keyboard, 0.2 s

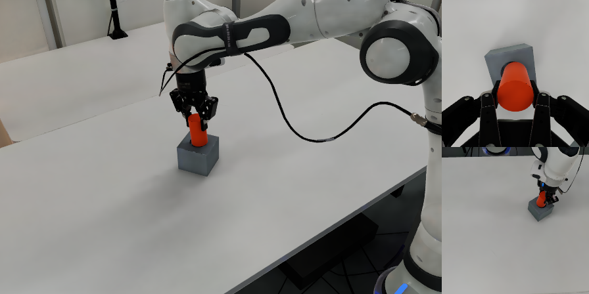R -63 662 935, 8 100 -5, 84 -10 -53, 47. Camera 802, 0 62 78, 100 0 0

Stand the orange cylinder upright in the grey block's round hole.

> a1 f2 x40
